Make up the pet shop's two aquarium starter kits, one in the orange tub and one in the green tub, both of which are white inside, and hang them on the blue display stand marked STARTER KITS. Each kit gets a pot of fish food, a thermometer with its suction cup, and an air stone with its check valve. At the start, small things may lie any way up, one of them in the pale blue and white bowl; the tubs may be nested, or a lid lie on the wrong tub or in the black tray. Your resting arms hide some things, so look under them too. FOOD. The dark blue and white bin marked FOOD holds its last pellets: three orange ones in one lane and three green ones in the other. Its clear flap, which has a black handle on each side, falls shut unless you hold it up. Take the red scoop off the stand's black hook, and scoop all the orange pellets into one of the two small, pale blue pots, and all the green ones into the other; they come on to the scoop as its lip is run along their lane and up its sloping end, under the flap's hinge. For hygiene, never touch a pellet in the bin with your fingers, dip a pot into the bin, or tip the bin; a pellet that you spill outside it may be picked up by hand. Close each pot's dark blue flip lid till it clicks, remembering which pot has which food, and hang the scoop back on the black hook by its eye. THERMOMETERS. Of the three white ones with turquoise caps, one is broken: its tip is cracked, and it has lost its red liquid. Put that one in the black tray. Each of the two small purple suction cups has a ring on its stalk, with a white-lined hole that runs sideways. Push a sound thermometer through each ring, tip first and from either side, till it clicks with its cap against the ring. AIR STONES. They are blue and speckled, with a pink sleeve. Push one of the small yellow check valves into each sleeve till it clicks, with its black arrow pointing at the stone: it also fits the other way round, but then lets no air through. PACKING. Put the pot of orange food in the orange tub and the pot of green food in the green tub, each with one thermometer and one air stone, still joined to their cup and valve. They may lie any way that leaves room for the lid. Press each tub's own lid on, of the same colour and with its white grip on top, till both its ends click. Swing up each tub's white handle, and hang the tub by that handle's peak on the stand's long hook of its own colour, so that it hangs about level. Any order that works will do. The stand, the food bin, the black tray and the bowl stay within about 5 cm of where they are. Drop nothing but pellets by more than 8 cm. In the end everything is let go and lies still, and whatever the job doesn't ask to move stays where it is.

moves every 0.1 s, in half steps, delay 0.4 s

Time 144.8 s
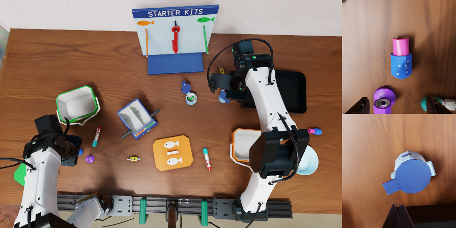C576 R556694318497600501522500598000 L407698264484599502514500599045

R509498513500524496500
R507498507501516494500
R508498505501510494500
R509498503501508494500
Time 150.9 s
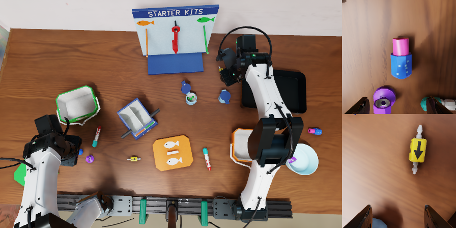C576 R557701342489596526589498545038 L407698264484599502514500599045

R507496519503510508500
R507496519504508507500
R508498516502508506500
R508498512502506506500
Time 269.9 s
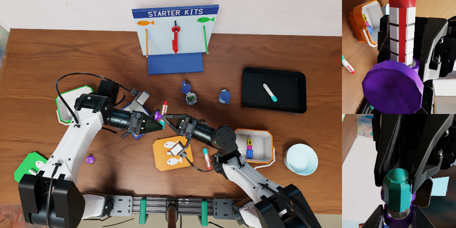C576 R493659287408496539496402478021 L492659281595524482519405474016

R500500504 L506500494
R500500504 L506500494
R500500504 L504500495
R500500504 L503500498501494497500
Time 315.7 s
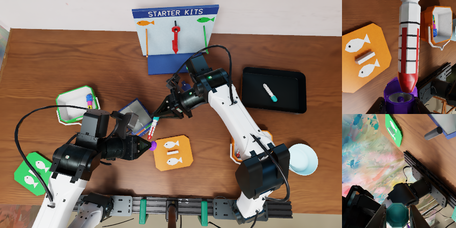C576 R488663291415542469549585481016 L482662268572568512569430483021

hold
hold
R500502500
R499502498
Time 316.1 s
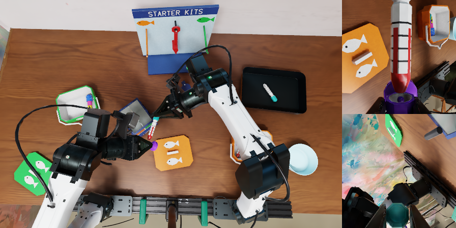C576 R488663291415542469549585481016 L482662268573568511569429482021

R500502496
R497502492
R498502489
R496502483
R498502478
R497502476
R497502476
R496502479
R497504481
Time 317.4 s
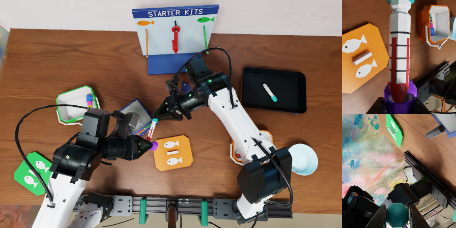C576 R487663290414542470548586481016 L482662268573568511569429482021

R499502487
R498502489
R496502491 L498500504
R496502493 L498500504
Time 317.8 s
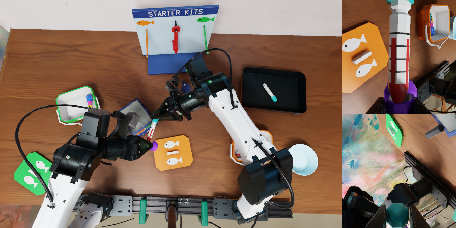C576 R487663289414542470548586481016 L482662267573568511569429482021

R496502493 L498500504
R496502493 L498500504
R497500495
R497500495
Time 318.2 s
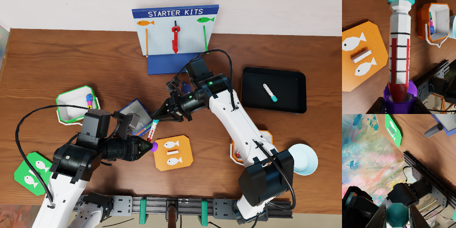C576 R488663289414542470549585481016 L482662267573568510568429482021

R497500499
R499500503
R502500506
R505500511
R505498511
R505496523505500504490 L500502496
R505498523 L500502496
R504500521 L499504498
R504500521 L499504498
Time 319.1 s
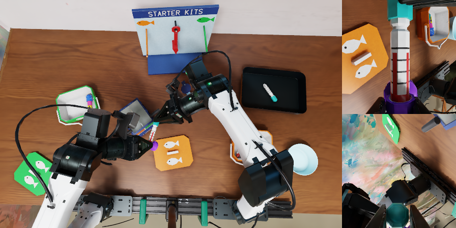C576 R488664287415543468550584480016 L482661268573568512568429481021

R504500521 L499504498
R504500521 L499504498
R504500521
R504500521
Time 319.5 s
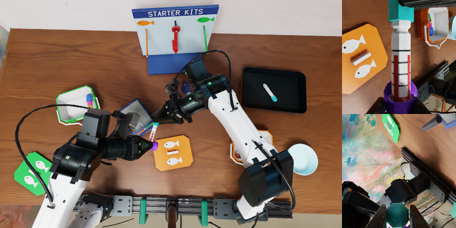C576 R488663286416543468550585481016 L483661267573567511568429481021

R504500521
R506500520
R504500514
R504500509
R504500507
R502502503
hold
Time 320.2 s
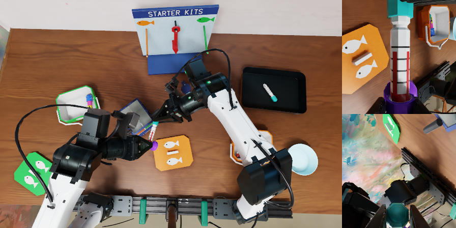C576 R488663288415543468550585483016 L482661268573568512569430481021

hold
hold
R501502497 L500500500
R500502496 L502500503
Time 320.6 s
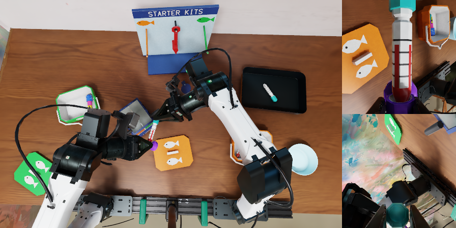C576 R488663288415542469549586482016 L482661268573568512569430481021

R499502491 L504500507
R497502488 L505500511
R496500479 L506500517
R493498471 L508496523
R495492466 L508492528
R495484463 L508486528505500497490
R493480459 L509482530507500496490
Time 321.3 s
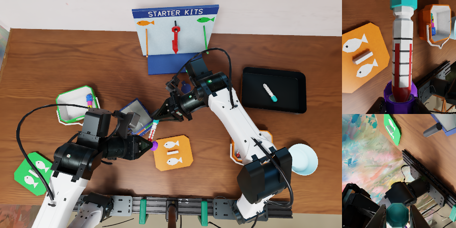C576 R488664289415542469549586483016 L482662268572568510569430483021

R491480456 L509480530509500496490
R489484457 L508482528508500497490
R490486459 L507484526508500497490
R491488460 L506486525507500496490
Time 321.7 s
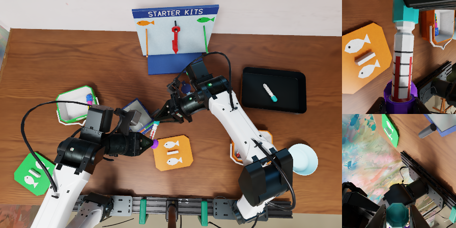C576 R488666288415543470549585481016 L483664270572569509570430485021

R491488460 L506486525508500497490
R492488462 L505484523506500498490
R493488464 L505484523508500497490
R496490467 L503484519508500497490
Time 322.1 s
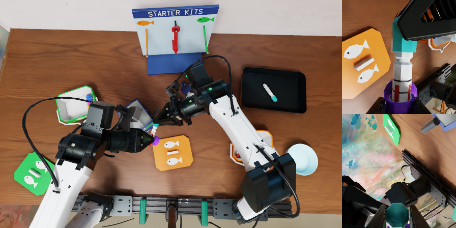C576 R488665286414542470549585480016 L484663272572569509569430484021

R496490472 L504486517508500497490
R497490473 L504486517508500497490
R495490474 L504486517508500497490
R495490474 L503486515508500497490
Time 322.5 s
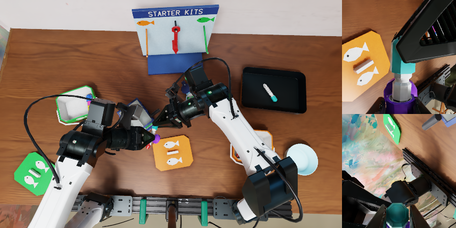C576 R487665284414542470549585480016 L484663274572569509569430484021

R497492481 L501488513506500498490
R500498488 L498492508
R501504494 L497496507
R501506497 L496498505
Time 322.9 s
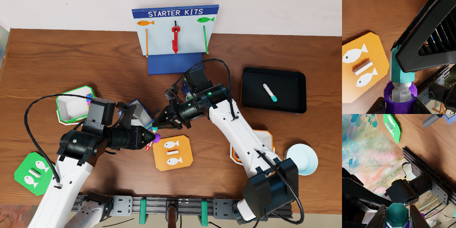C576 R487664283414542470549585480016 L484663274572568509569429483021

R501506497 L498500504
R501504497 L498498504
R501504497 L498498504
R501504497 L498498504
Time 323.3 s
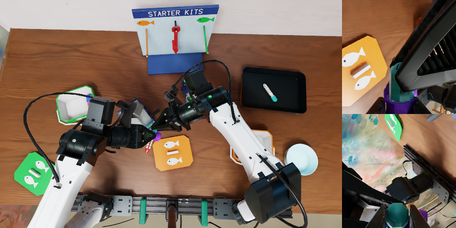C576 R486663281414541470548586482016 L485662275573567510568429482021

R501504497 L498498504
L498498504
R500502500500500500520 L499500503
R500500500500500500520 L501500502
R500500500500500500516
R503512501
R518506510497502495500
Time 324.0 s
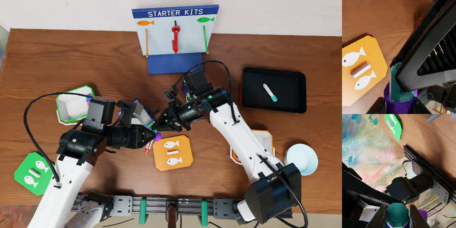C576 R486663281414541470548586481016 L485662275573567510568429482021

R534500516497502495500
R547492525
R549492535
R546496554513500499531 L474510505494492506490
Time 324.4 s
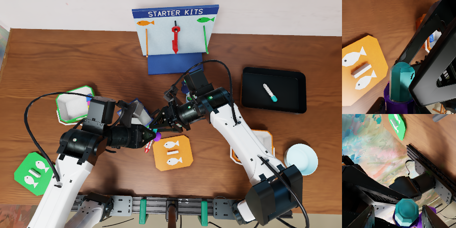C576 R486661281413540470546587483035 L485662275573568510568429482021

R546498561519500500531 L450524511491486513490
R533504552519500500515 L453524511493488512490
R533514552520502494500 L450528518495490515490
R538520552516504488500 L442534521493488519490
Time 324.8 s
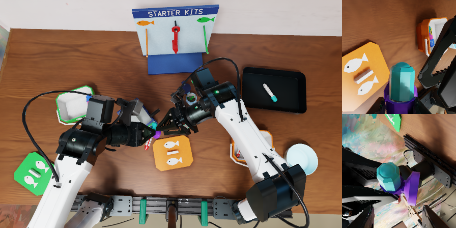C576 R493659279415541466550583475043 L484661277572568513569430481021

R546526556513506482500 L431538525492484521490
R537524550510506486500 L450532515494490516490
R542532554513506482500 L450532515495492518490
R548536557511506476500 L443534518493488519490
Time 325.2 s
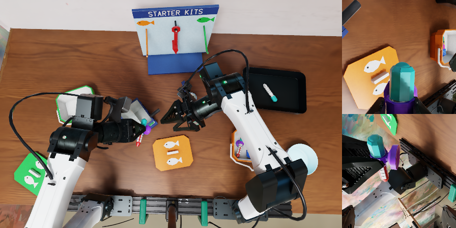C576 R498659282416544468552583479066 L475663281566573519575435490021

R560542564512508471500 L430538524492484521490
R550538556511508476500 L449534514492490517490
R553538554510508475500 L449532514492490517490
R557540559510508472500 L444534520491488520490
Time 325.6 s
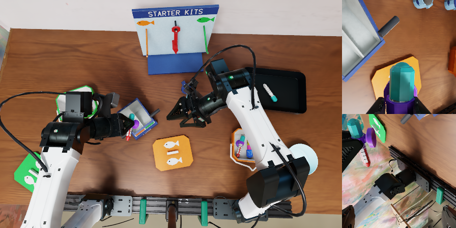C576 R503661286420552471558579480066 L465666286557578525581442498021

R565544565510510467500 L429538526491484523490
R554538555507508474500 L449534516492488517490
R557540552506508472500 L447532517492488517490
R562542555508510471500 L442532521493486519490
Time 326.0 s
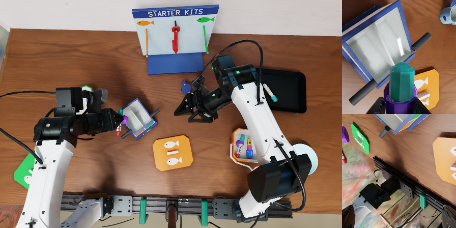C576 R510666291426563475567572481066 L455670291546584529586450507020

R567542559507512470500 L434536526493484519490
R572544563507512467500 L431540525491482520490
R573548565508512464500 L428540525491480523490
R574550564508514464500 L425540527491480523490
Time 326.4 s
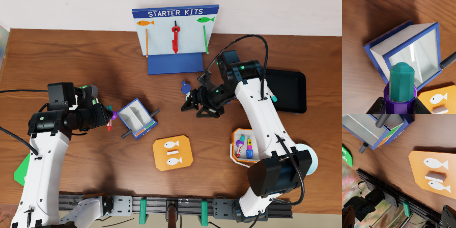C576 R516670295434572479575564482066 L446673295536588531589458516020

R561540554506512472500 L448532515489484516490
R563538557508512471500 L446534516489482516490
R568540561508512469500 L441534519490480518490
R575544566509514466500 L426538526491476520490
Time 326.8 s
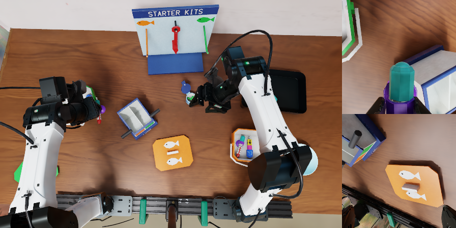C576 R525675301446582483584551481066 L433677302521592534591469526020

R564538556506512472500 L447534513490482514490
R566538555508512471500 L447536513489480516490
R569540560508512469500 L441536519490478518490
R578544566511514465500 L426540526491474520490
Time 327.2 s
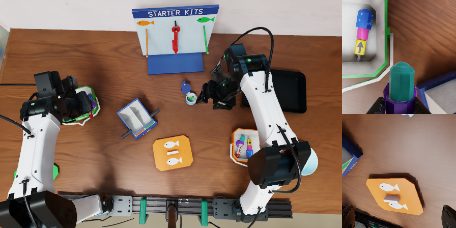C576 R530679305456589486589541480066 L424680306511593535591477534020

R566538555508514471500 L445536511490480514490
R569538553508514471500 L450534508490482514490
R571536555508514471500 L456530509491484513490
R572538556507514470500 L455530512491484513490
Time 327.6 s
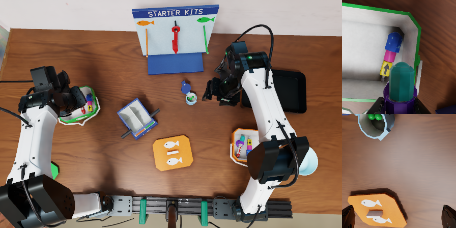C576 R538684310469595490593528478066 L413683312497594534589487544020

R566534551506512472500 L464530504490484511490
R558528546508510476500 L480526499492490505490
R554524544509510480500 L492520495492494503490
R550522541507510481500 L498518494493496500490
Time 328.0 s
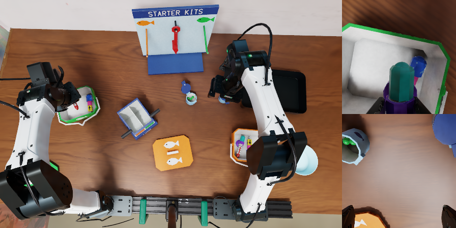C576 R545688315480598494595517475066 L404686316486594532585495552020

R548524538504510483500 L502518492493496500490
R545524537505510485500 L503522491493496500490
R543522537506510487500 L503522491492498498490
R543520537506510487500 L505520490493498497490
